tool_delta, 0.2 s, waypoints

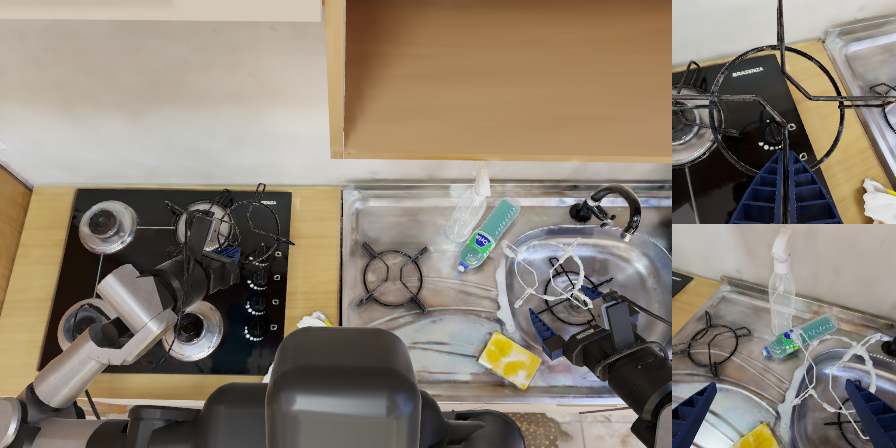R 385 929 219, -32 57 76, 92 0 39, 102. L -217 1032 352, 38 72 58, 92 -21 -34, 5. Camera 1203, -1 93 37, 100 1 0

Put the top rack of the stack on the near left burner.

L446373467518508466495
